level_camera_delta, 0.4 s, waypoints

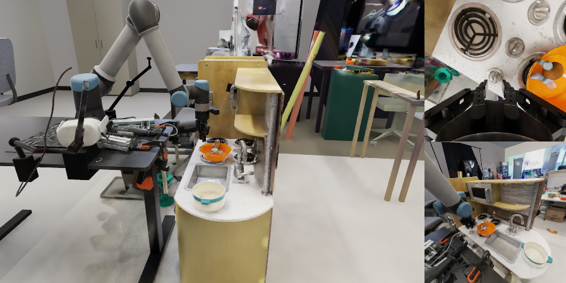R -54 528 1380, 0 100 0, 46 0 -89, 30. Camera 601, 0 37 93, 100 0 0

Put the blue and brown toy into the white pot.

R533467461500453500530
